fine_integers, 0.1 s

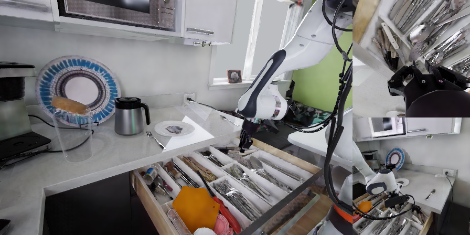R 465 -160 -36, 17 2 -98, -77 63 -12, 38. Camera -35 529 382, 82 -48 -32, -49 -87 4
46465,-15981,-3550,-12816,26817,-833,3784

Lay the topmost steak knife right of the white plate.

49179,-21077,-4147,-13939,25350,-1058,3839
